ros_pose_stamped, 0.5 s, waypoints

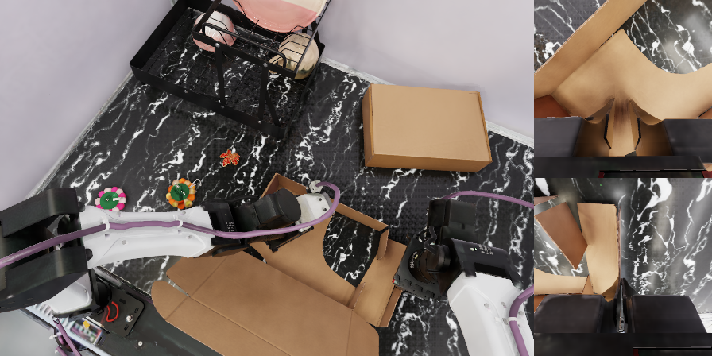R 302 -231 55, 13 -5 -99, -2 -100 4, 1. L 311 10 20, 50 -44 -74, -66 -75 0, 22. Camera 146 -20 750, 31 17 -94, 45 -89 -1
right_pose: {position: {x: 0.3022, y: -0.2311, z: 0.0550}, orientation: {x: 0.998, y: -0.008, z: 0.066, w: 0.023}}
right_gripper: {position: 0.0011}
left_pose: {position: {x: 0.3110, y: 0.0104, z: 0.0203}, orientation: {x: 0.874, y: -0.328, z: 0.335, w: 0.128}}
left_gripper: {position: 0.0216}

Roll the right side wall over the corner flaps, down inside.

right_pose: {position: {x: 0.3045, y: -0.1858, z: 0.0998}, orientation: {x: 0.997, y: -0.012, z: 0.075, w: 0.007}}
right_gripper: {position: 0.0000}
left_pose: {position: {x: 0.3093, y: 0.0133, z: 0.0176}, orientation: {x: 0.878, y: -0.327, z: 0.328, w: 0.122}}
left_gripper: {position: 0.0219}
